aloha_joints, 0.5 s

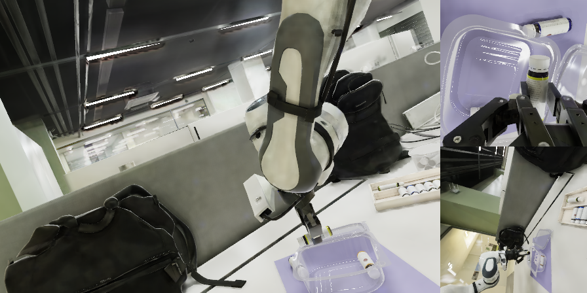R joints 72 37 -46 -126 25 158 132, 555 181 106, 23 -19 -95, 81 -51 30, 22. Camera 51 592 415, 88 -47 -6, -46 -81 -37
[1.249, 0.645, -0.809, -2.205, 0.442, 2.752, 2.302, 0.26]

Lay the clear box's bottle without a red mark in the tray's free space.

[1.122, 0.460, -0.824, -2.335, 0.278, 2.754, 1.803, 0.00]
